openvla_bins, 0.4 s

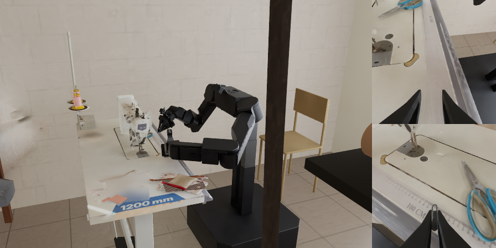R -166 40 2062, -54 74 -40, -78 -26 57, 8. L -91 155 1777, -17 27 95, 98 -7 19, 28. Base. Camera 805, 0 -94 -34

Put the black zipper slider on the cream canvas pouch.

140 142 88 126 93 115 0 128 128 128 128 128 128 76 128 128 128
